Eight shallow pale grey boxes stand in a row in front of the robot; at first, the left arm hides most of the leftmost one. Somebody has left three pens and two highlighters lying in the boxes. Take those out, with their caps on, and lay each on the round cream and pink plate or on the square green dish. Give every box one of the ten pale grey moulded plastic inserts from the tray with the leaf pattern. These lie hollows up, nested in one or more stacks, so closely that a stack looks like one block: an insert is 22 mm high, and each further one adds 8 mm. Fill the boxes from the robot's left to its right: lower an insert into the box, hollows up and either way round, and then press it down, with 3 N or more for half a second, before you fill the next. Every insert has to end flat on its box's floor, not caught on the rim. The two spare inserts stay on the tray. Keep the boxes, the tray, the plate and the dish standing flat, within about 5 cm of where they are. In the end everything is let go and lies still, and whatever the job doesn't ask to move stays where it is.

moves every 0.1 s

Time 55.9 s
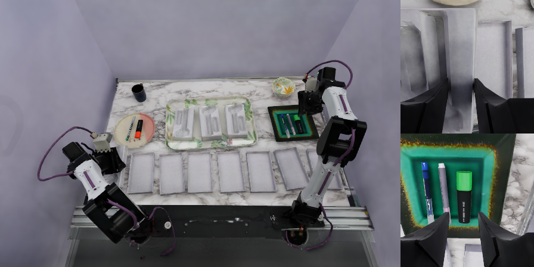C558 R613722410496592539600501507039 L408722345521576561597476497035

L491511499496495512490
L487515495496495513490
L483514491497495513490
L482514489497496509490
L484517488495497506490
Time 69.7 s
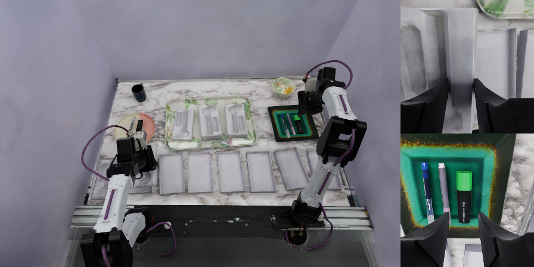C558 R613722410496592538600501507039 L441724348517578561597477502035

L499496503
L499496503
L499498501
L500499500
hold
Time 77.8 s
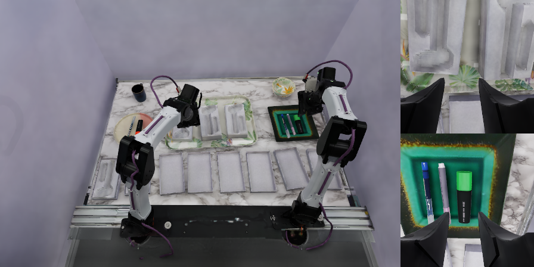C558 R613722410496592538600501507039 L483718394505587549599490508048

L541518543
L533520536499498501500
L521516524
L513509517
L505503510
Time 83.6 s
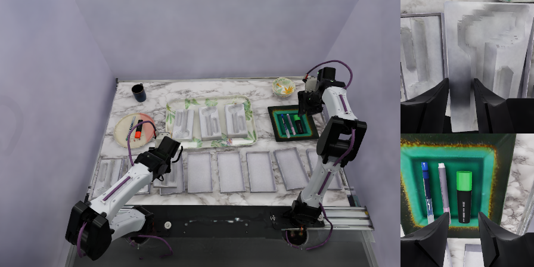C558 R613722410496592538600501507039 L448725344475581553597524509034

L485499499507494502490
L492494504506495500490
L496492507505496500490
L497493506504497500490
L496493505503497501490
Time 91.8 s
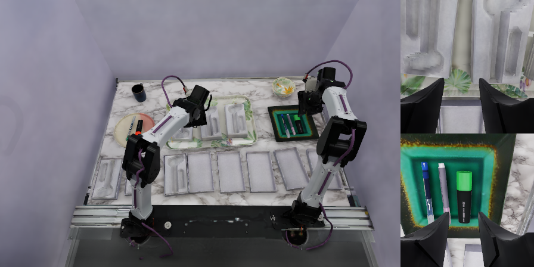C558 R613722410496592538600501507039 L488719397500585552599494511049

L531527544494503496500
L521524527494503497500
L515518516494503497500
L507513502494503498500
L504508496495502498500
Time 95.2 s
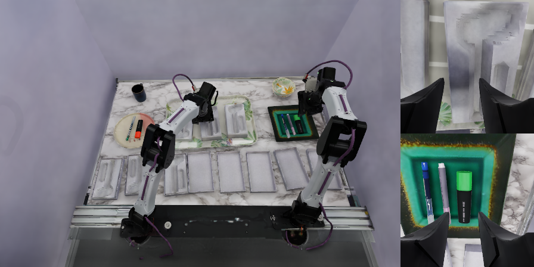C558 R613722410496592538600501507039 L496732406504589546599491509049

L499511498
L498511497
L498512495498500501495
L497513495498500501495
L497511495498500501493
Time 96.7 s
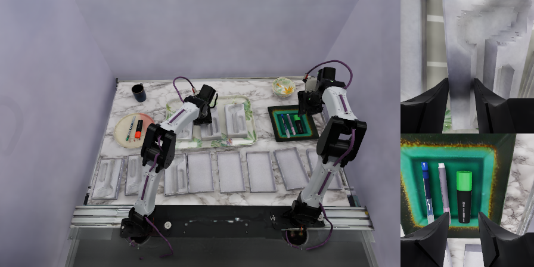C558 R613722410496592538600501507039 L495736406503589545599492509035

L500463502505500498490
L500457501505500498490
L500452501505500498490
L500447502505500498490
L499448501504500498490
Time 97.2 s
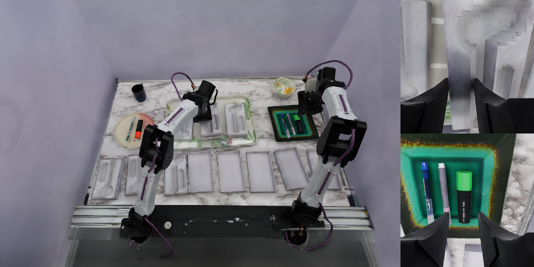C558 R613722410496592538600501507039 L496728406504588547599490509035

L497441487504500501490
L494433474504499503490
L486438453503499503490
L483446439504499502490
L479463423502499502490
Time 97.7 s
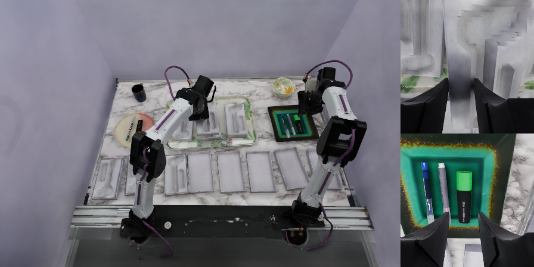C558 R613722410496592538600501507039 L491710393502587549599493508035

L477479416
L473493421501496504490
L469501425501494506490
L469511430506493512490
L470519433510493518490
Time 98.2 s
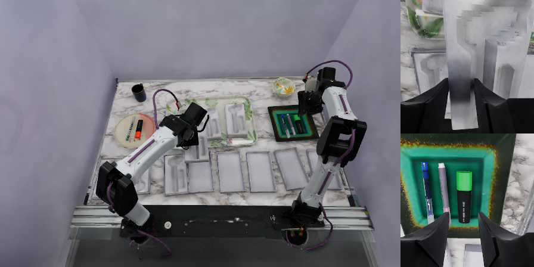C558 R613722410496592538600501507039 L479709360494587549600502508035

L485535448510496523490
L499544468510497525490
L501539485507496519490
L497532490505495512490
L493515496505495506490
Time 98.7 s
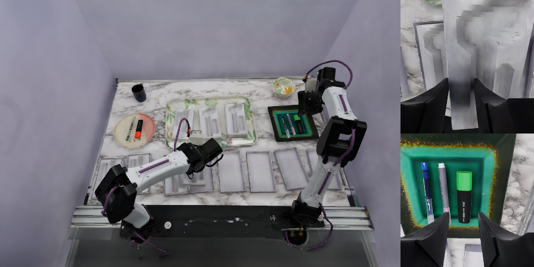C558 R613722410496592538600501507039 L478724345476581553597525505035

L495502501505495502490
L498497503505497501490
L499497502504497501490
L498498501503498501490
L498498501503498501490
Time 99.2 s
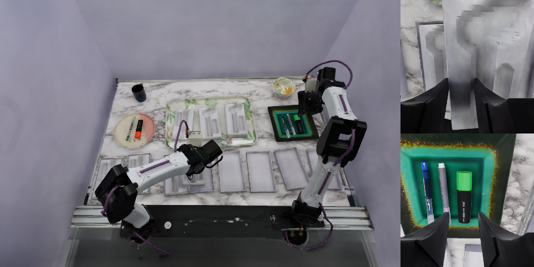C558 R613722410496592538600501507039 L478724346475580555596525509035

L498498500502499502490
L498499500
L498499500
L498500499
L498500499
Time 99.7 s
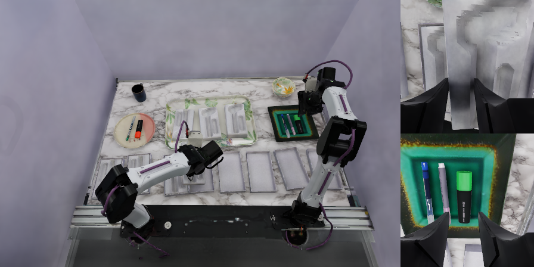C558 R613722410496592538600501507039 L478723346473578557596525510035

L498501499
hold
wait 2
L503506499497499495490
L507511498495498489490
L510519493494499491490
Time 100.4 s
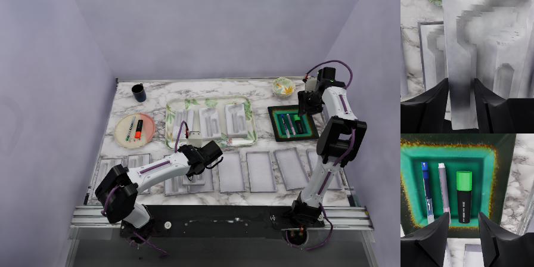C558 R613722410496592538600501507039 L477725346474579555596525510035

L513526489493501493490
L515523487495501495490
L515521487495501496490
L514519487495501496490
L513517487494501495490
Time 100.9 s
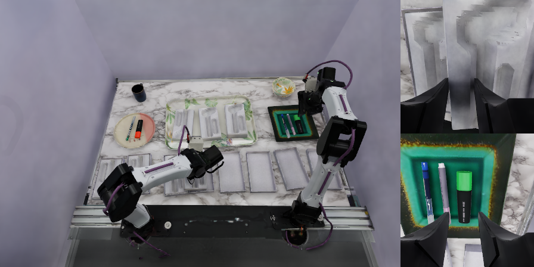C558 R613722410496592538600501507039 L479730342476582552597523509035

L506517484491500498490
L501518480488500500490
L505512487488499498490
L510506494489498495490
L513505496489498495490
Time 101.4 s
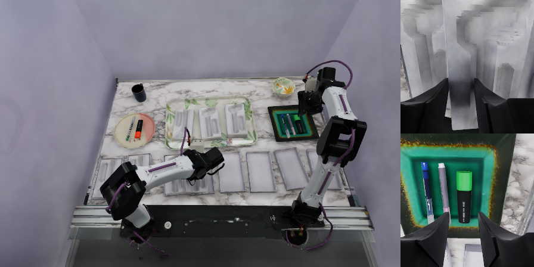C558 R613722410496592538600501507039 L480733340476585547597523508035

L516505498489498495490
L517505499491498496490
L516506499492498496490
L520504497494500496490
L525503494495501495490
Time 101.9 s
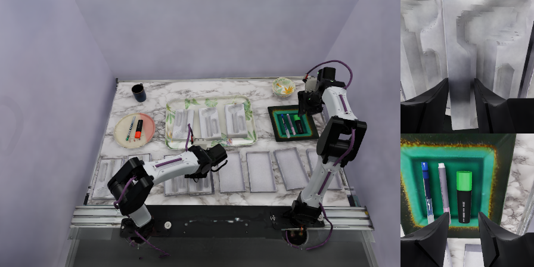C558 R613722410496592538600501507039 L484734340476588540597523508035

L532503498497502491490
L537503501500502488490
L527504498500501487490
L517506494500501488490
L509506496499499489490
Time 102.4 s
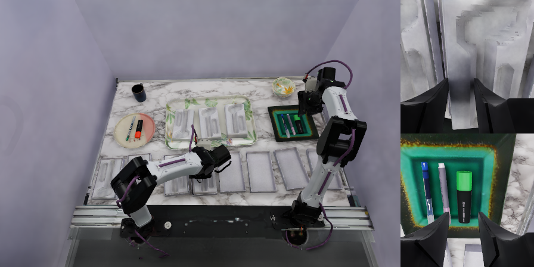C558 R613722410496592538600501507039 L489736340482589542598517507035

L503506499499498490490
L504503500499498491514
L505504499498498492512
L508495501499499493510
L510487502499499493500
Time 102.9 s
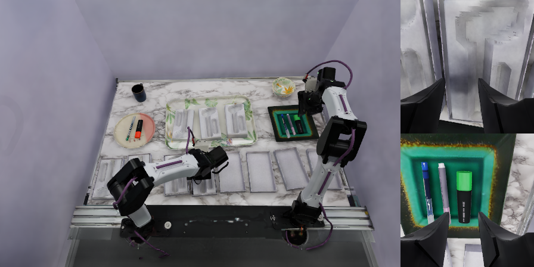C558 R613722410496592538600501507039 L488737339484589542599513508046

L501491497497501496492
L492497493496503499492
L492500493496503499484
L493503492495503500484
L500510496496502499484
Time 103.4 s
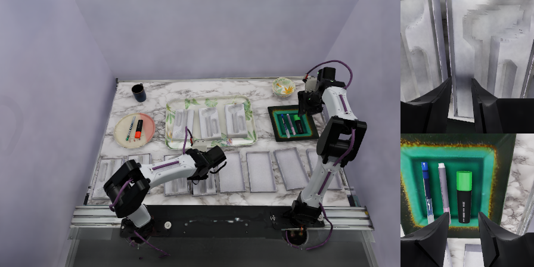C558 R613722410496592538600501507039 L486736339484590542599514507025

L506516499496502498484
L506518499496502498486
L506518499496502498490
L502518497496502499500
L498520495495502501500
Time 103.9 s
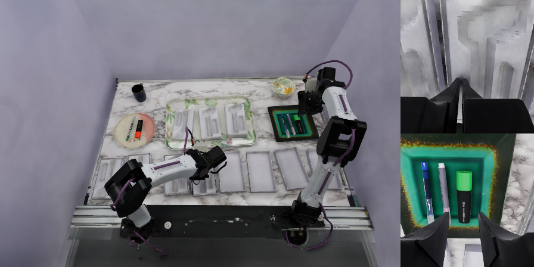C558 R613722410496592538600501507039 L488737339486590542599512507005

L496522493495501502500
L495523492496501503500
L495522492497500503500
L495521493497500503500
L494521493497500503500
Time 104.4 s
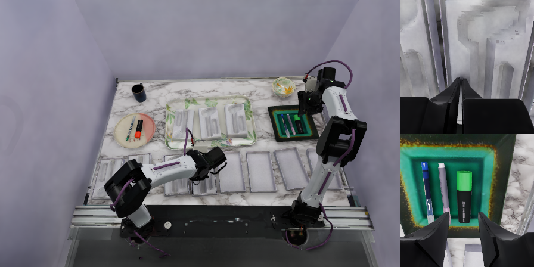C558 R613722410496592538600501507039 L488737339486589543599512506005

L494521493496499502500
L494521493496499502500
L494521493496499503500
L494521493496499503500
L494521493496499503500
L494521493495499503500
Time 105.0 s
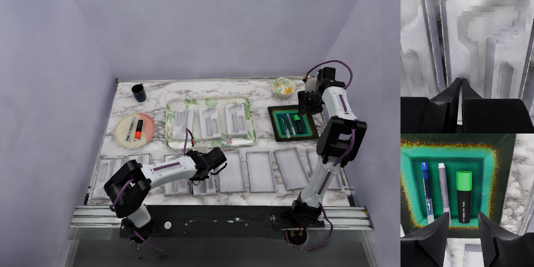C558 R613722410496592538600501507039 L488737339486589544599512506005

L494521493495499502500
L499495498498499500500
L504469503501500498500
L503460514498500498507
L505453528497501497507
L509461554499501493518
L509476571500502492513
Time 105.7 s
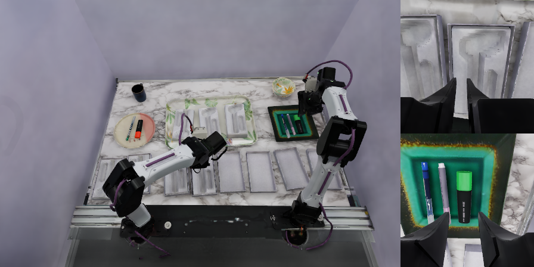C558 R613722410496592538600501507039 L489723350488588546599509510019

L512490580499504492522
L515495583499506491513
L519495583501507490519
L520494582502507489511
L521501578503506489511
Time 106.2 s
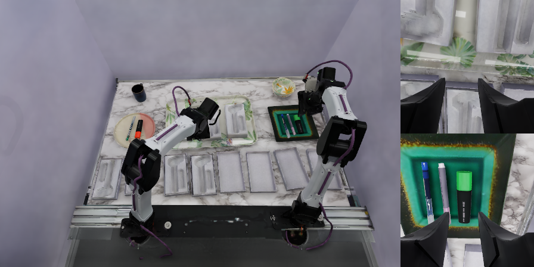C558 R613722410496592538600501507039 L489722381491589545599503513046

L521509576503506489500
L519515567502505490500
L518516561502505490500
L516510546502505491500
L515504535503505491500
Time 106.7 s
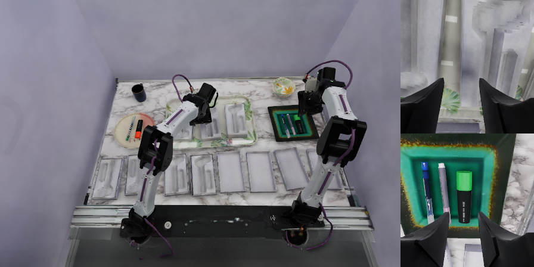C558 R613722410496592538600501507039 L492730403496589545599497514049

L513498521503505492500
L512494515503505493500
L512494512503505494500
L511494512503505494500
L511496511503504495500
